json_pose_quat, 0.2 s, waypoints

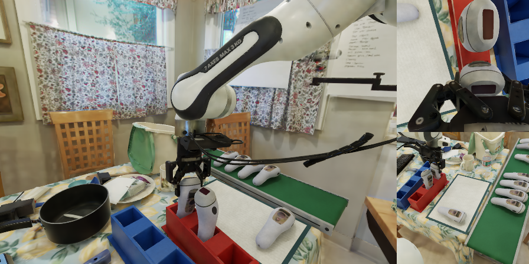R 677 65 143, -10 16 -98, 57 82 7, 69. Camera 456 521 471, 39 -88 -27, -91 -41 4
{"arm": {"position": [0.677, 0.065, 0.143], "rotation": [0.071, -0.297, -0.950, -0.062], "gripper": 0.069}}

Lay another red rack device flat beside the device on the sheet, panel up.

{"arm": {"position": [0.677, 0.065, 0.173], "rotation": [0.073, -0.297, -0.950, -0.064], "gripper": 0.029}}
